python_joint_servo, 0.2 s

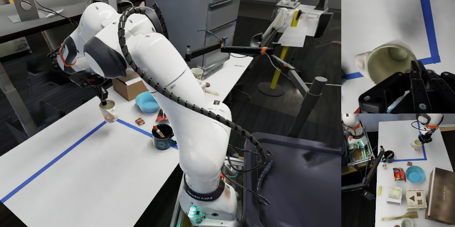R joints -5 35 -31 -95 18 118 80, 337 549 170, -5 -12 -99, 53 84 -13, 6. Camera -412 -4 797, 75 20 -63, 26 -97 0
arm.servo_j([-0.090, 0.617, -0.543, -1.657, 0.322, 2.052, 1.393])
arm.gripper.move(0.006)

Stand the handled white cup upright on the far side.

arm.servo_j([0.026, 0.581, -0.511, -1.729, 0.335, 2.104, 1.523])
arm.gripper.move(0.000)
